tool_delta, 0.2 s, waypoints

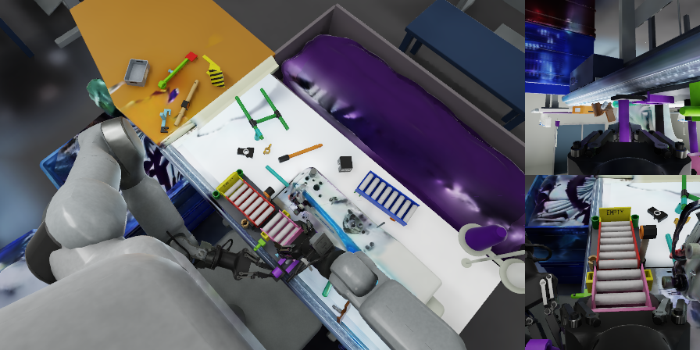R 64 998 188, -44 79 44, 70 -1 71, 80. L 35 1053 76, 94 25 -25, 25 0 97, 16. Camera 1086, 0 94 34, 100 0 0

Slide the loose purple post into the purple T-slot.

R500500500500500500460 L500506502500499500484
